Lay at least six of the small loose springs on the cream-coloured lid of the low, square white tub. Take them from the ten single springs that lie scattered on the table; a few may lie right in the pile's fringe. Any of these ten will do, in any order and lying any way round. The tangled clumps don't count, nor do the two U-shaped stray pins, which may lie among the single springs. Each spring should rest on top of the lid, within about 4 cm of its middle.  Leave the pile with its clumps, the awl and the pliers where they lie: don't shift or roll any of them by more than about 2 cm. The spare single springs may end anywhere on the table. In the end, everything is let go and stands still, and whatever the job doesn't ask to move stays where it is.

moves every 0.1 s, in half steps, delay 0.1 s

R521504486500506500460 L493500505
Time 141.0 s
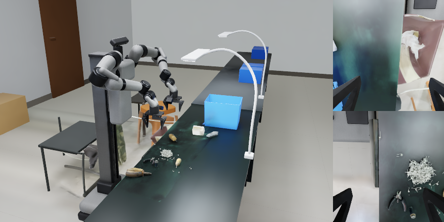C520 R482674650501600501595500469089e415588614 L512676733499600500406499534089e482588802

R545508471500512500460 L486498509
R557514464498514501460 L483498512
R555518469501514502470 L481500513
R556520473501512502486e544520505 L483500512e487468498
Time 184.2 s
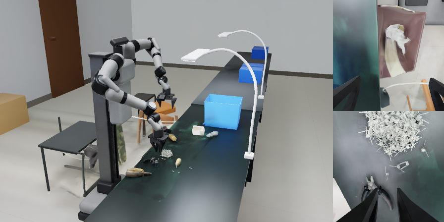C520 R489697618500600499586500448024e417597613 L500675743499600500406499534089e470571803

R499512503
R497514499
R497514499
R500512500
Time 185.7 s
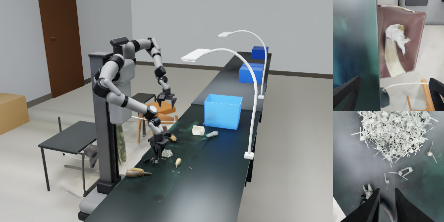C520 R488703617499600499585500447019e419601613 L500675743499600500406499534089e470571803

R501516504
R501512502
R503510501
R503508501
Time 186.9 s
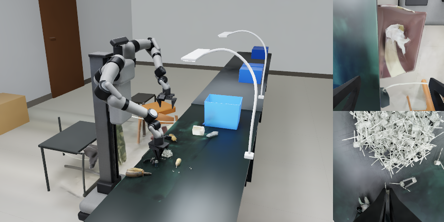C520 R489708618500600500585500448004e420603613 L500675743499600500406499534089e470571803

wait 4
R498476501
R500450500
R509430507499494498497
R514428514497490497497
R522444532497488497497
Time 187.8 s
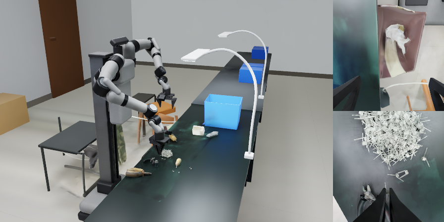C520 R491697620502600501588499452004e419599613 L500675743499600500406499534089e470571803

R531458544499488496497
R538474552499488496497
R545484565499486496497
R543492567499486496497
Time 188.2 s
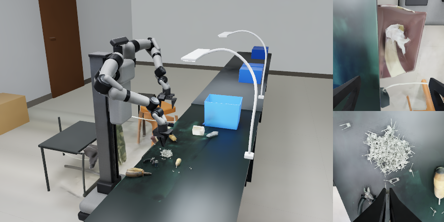C520 R498691629504600499591496459004e422598614 L500675743499600500406499534089e470571803

R545494565499486496497
R545496565499486496497
R547496564499486496497
R543498561499488496497
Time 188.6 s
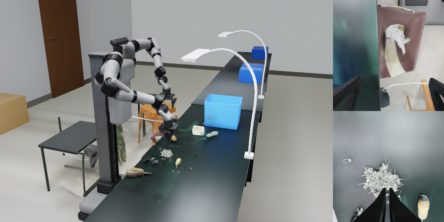C520 R507691642507600500595493469004e430602616 L500675743499600500406499534089e470571803

R545496558499488496497
R543496561499486496497
R545496560499486496497
R543496561499488496497
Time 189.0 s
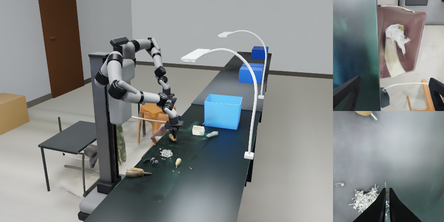C520 R515691654510599500597490478004e439606620 L500675743499600500406499534089e470571803

R543496561499488496497
R543496561499486496497
R543496561499486496497
R544496563499486496497
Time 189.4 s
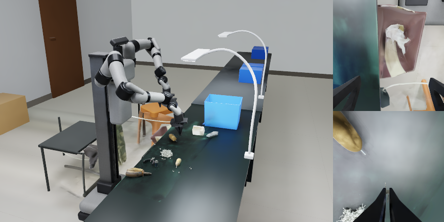C520 R524691665513599500598487486004e448609625 L500675743499600500406499534089e470571803

R545496567499484496497
R543496567499484496497
R543496565499486496497
R543496565499486496497
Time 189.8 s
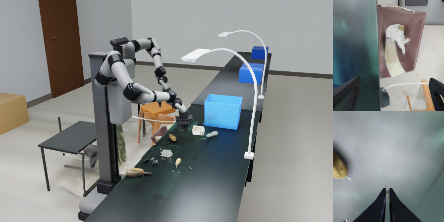C520 R533691677516599501599484495004e456612633 L500675743499600500406499534089e470571803

R543496565498484494497
R543494567498484494497
R543496565499486496497
R543496565501486496497
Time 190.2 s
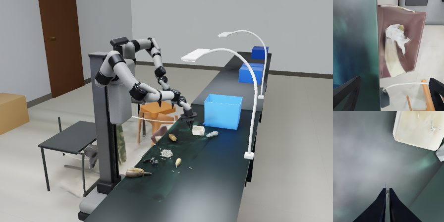C520 R542691689519598501598481505004e463614642 L500675743499600500406499534089e470571803

R542496568501484496497
R543494567499486496497
R542496568499486496497
R538496565501486496497
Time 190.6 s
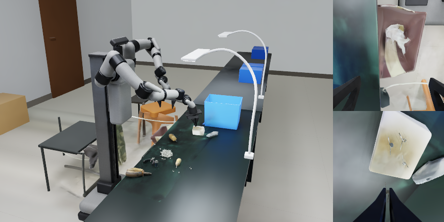C520 R551691701522598502596478515004e469615652 L500675743499600500406499534089e470571803

R531498555501488497497
R523500541499490498497
R516508532499492498497
R513512525501492497497
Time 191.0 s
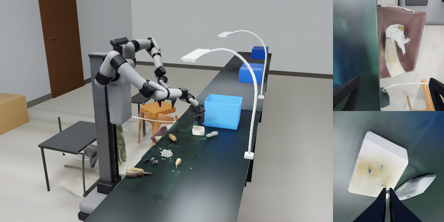C520 R556692709523597504595477522004e473616660 L500675743499600500406499534089e470571803

R509514520501494497497
R511508513499496498497
R506508511
R503506509
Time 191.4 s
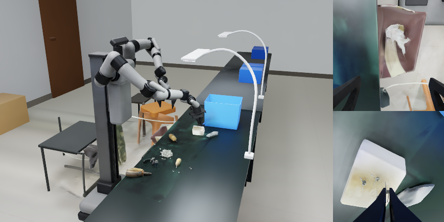C520 R557694711523597504594477525004e474617663 L500675743499600500406499534089e470571803

R504508505
R503510503
R503508503
R504508505
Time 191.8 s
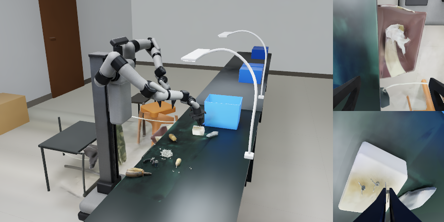C520 R557697711523597504594477525004e474618665 L500675743499600500406499534089e470571803

R504504505
R502498506
R504496505
R503496503
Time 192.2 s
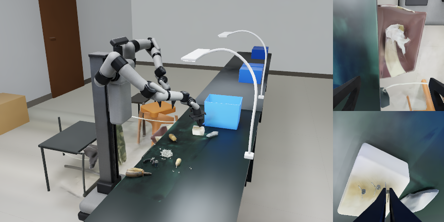C520 R557698711523597504594477525004e474618665 L500675743499600500406499534089e470571803

R504496505
R503496503
R503496503
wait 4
R500500500502500499514
R500500500500500500511
R498500501500500500508
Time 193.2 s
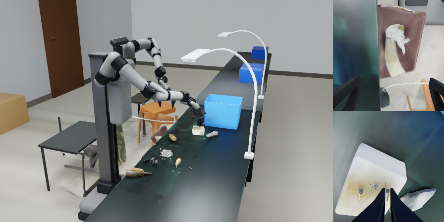C520 R558697712524597505594476525014e474618665 L500675743499600500406499534089e470571803

hold
hold
hold
R497478497
R495454493
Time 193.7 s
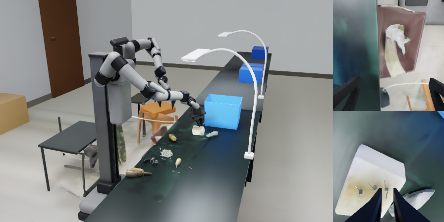C520 R558696713525597506593475526014e473618663 L500675743499600500406499534089e470571803

R488460462499506503500
R480480428497508503500
R472502410496510506510
R468508412496510506510
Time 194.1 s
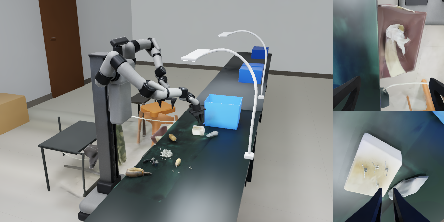C520 R555690704524597505594475523018e471615655 L500675743499600500406499534089e470571803

R469504420498508505506
R472500423499508504500
R473502420497510503500
R473504420497510503500
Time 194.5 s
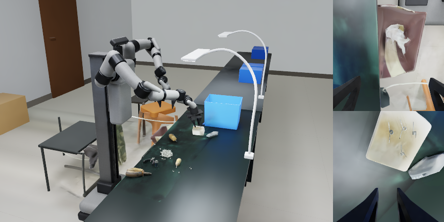C520 R549690690522598503596478519023e466613644 L500675743499600500406499534089e470571803

R472502423499508503500
R474500422499508503500
R474500422499508503500
R473500427499506503500
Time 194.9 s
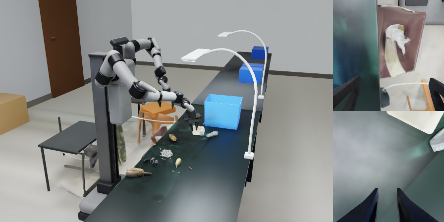C520 R544691675520598500597480514023e459610636 L500675743499600500406499534089e470571803

R474500429499506503500
R473500427499506503500
R473498427501506502500
R473498427501506502500
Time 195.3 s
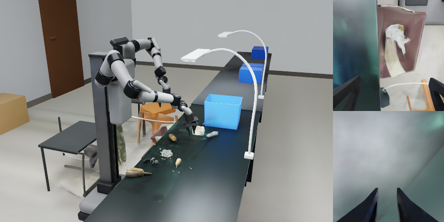C520 R538691661518598499598482511023e453607629 L500675743499600500406499534089e470571803

R475496426499508503500
R474496429499508503500
R475496430501506502500
R474496429501506502500
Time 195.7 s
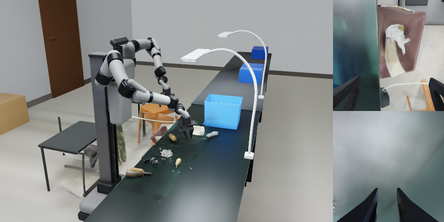C520 R533691647516599498599484507023e447604624 L500675743499600500406499534089e470571803

R475496426500508500500
R474498429500508500500
R474498429501508502500
R472498429499508503500
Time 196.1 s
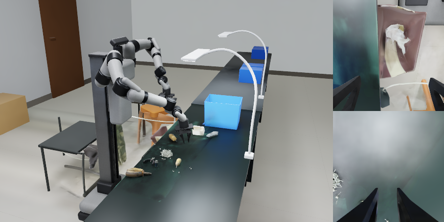C520 R528690634515599497599485503023e441601620 L500675743499600500406499534089e470571803

R473500425499508503500
R471502425501508502500
R472500423501508502500
R469502426499508504500
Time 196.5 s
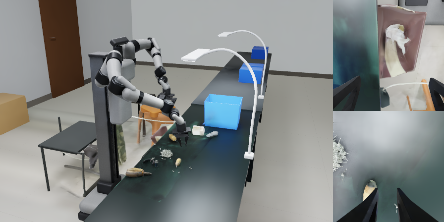C520 R523690620514599495599486500023e436599618 L500675743499600500406499534089e470571803

R470504428499508504500
R468502431501508504500
R468502429501508504500
R466502425499508503500
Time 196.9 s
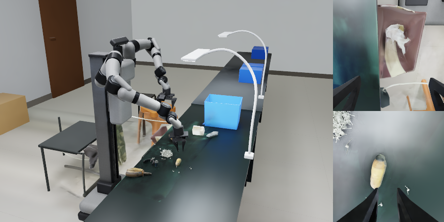C520 R518690606512599494599488495023e433598616 L500675743499600500406499534089e470571803

R467504427499508503500
R468506429501508504500
R472514434501508504500
R474520446499506503500
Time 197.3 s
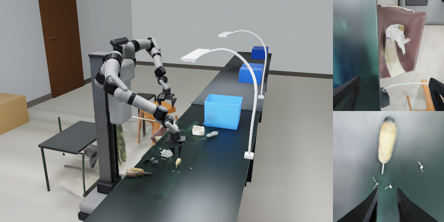C520 R513691592510599494599489490023e431599615 L500675743499600500406499534089e470571803

R479520465499504504500
R486524479
R494524483498504501500
R499526496
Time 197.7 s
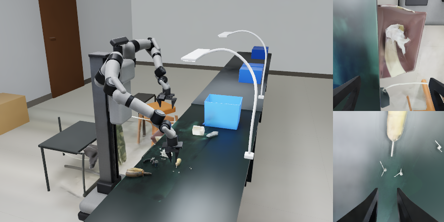C520 R509695585508599493599491487023e431601615 L500675743499600500406499534089e470571803

R500522500
R501516496
R501512496
R502514499
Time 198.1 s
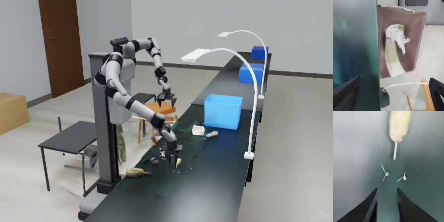C520 R509699585508599492599491487023e432603616 L500675743499600500406499534089e470571803

R503512501
R503512501
R502512499
R502510499
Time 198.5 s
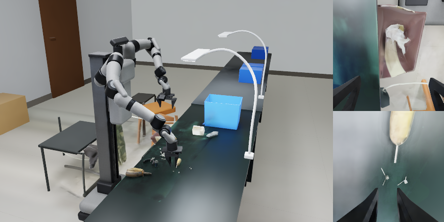C520 R509701585508599493599491487023e433604616 L500675743499600500406499534089e470571803

R500506500
hold
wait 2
R502506499500502500500
R503512497
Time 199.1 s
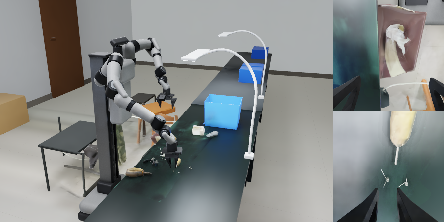C520 R509702585508599493599491486023e433605616 L500675743499600500406499534089e470571803

R502518499
R501520502
R499516503
R501512502
